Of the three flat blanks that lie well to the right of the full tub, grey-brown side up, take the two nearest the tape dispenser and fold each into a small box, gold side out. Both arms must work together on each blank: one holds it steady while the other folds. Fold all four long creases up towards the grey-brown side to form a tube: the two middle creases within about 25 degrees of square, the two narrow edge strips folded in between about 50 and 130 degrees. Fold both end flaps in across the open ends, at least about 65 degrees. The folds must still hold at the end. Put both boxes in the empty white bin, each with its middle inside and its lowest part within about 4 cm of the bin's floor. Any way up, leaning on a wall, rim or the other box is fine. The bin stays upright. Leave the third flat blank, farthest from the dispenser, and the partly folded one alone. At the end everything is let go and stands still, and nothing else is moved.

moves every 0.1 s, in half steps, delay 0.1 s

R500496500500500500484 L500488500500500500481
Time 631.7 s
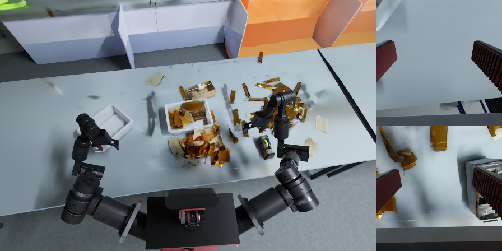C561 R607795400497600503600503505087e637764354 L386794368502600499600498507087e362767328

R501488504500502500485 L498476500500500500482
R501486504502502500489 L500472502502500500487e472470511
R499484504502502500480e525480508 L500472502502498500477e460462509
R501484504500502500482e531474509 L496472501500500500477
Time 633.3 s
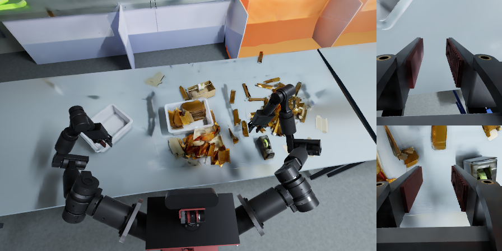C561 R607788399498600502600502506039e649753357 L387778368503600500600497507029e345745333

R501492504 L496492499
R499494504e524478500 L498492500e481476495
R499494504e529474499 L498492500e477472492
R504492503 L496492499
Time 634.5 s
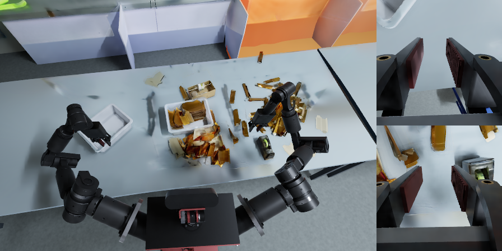C561 R607787400498600503600502505039e655747357 L386774368502600500600498507029e339737332

Re520478500 L500496500
R498496500e521478498 L498494500e490484496
L498494500e489482496
hold
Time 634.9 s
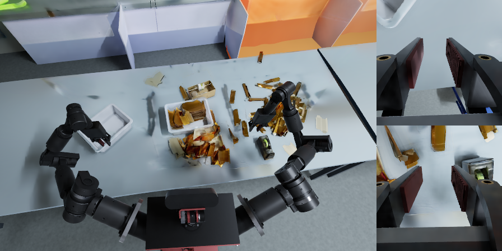C561 R607786400498600502600502505039e657744357 L386773368502600500600498507029e339735332

hold
hold
hold
hold
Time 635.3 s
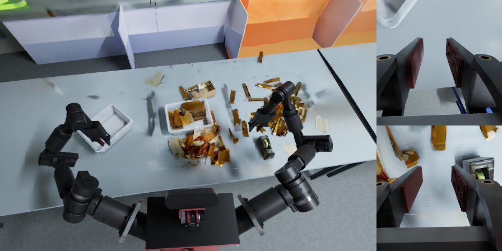C561 R607786400498600502600502505039e657744357 L386773368502600500600498507029e338735331

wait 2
R500500502e502498500
R497496504500496498500e501492504
R495492505501490496500e501484508
R492488509503484496500e502476511
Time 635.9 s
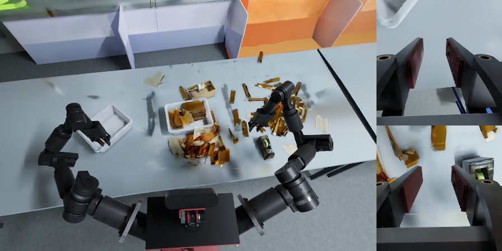C561 R606785400499600503600501510039e657741359 L386773368502600500600498507029e338735331

R492486513503482494500e504466513
R493484515503480492500e503456517
R495480515502476490500e503448519
R499476516502474490500e505440519
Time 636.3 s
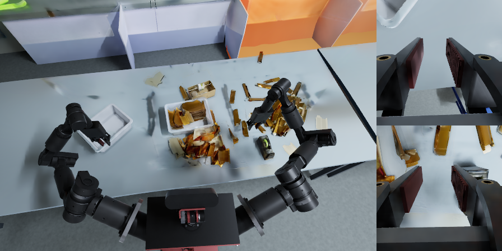C561 R605783403503600504597496524039e658733361 L386773368502600500600498507029e338735331

R505474519502474488500e507434516
R513472519502474486500e508426512
R522472516502476486500e513422506
R531470518501478484500e516416501
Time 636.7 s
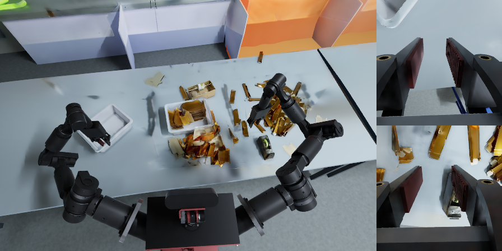C561 R607777406511599507589487543039e660719363 L386773368502600500600498507029e338735331

R542468517501480484500e517414493
R552466515500482486500e523414484
R565466513498484486500e527414474
R576466509498488486500e528416466
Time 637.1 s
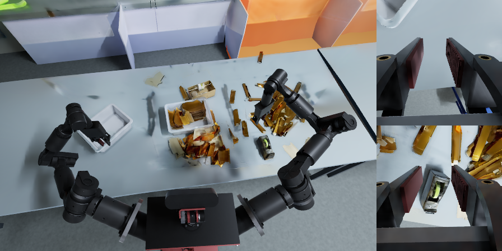C561 R617771409521597508580478557039e664702360 L386773368502600500600498507029e338735331

R584466505500492490500e534420455
R591468500497496491500e538426446
R597474493497500493500e535432441
R600476487499502496500e538442432
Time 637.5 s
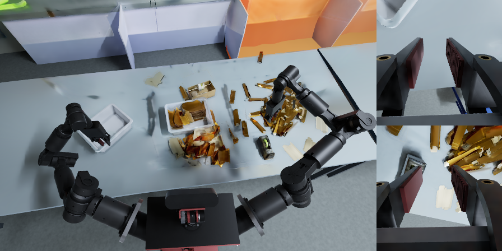C561 R638765408527596507575474561039e672686349 L386773368502600500600498507029e338735331

R601482479498502500500e539452426
R600490473497504504500e540462422
R597498466497508506500e538472421
R592506461497508508500e536484421
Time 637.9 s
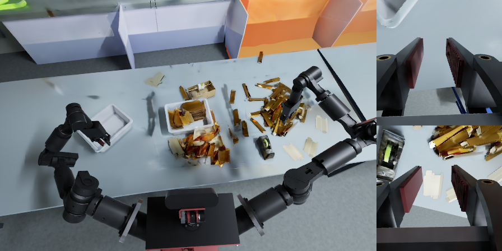C561 R656764403526597504576477561039e679678335 L386773368502600500600498507029e338735331

R585514456498508510500e536494421
R578524451498508512500e534504421
R565530453498508514500e531510426
R555536453498508514500e528516432
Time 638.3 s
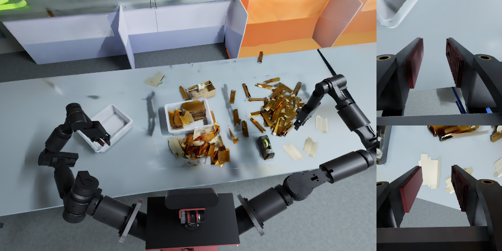C561 R671768394518598501580485558039e686678320 L386773368502600500600498507029e338735331

R545540453500506514500e526520435
R536542456500506514500e521524439
R530542458500506514500e517524448
R520540465500504512500e514524456
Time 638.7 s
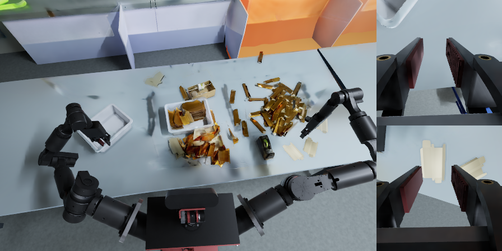C561 R679777384508600499583494556039e691682308 L386773368502600500600498507029e338735331

R513536470500504510500e510522465
R508528475500504510500e509520471
R505522483499502508500e505514481
R504512490e504508490
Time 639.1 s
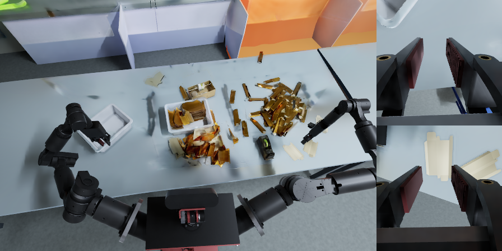C561 R682783379501600499584500554039e693685302 L386773368502600500600498507029e338735331

R503504496e501504494
hold
hold
hold
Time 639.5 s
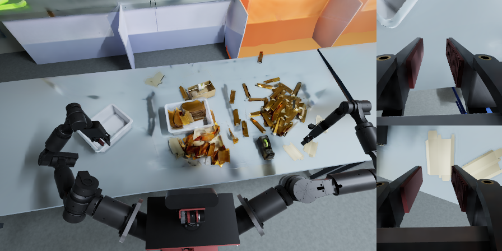C561 R682783379501600499584500554039e693688300 L386773368502600500600498507029e338735331

hold
R506502501e501506494
R524508500504502499500e507520485
R545516498507504497500e511540473
R558530492505506497500e511560470
R559546488504506499500e511580471
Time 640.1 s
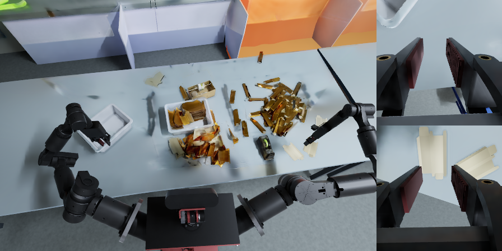C561 R692788378503600502585496552039e695697296 L386773368502600500600498507029e338735331

R553564487504506501500e508598475
R536582490e500610486
R516596493497502504500e494616499
R494600499495500505500e486614512
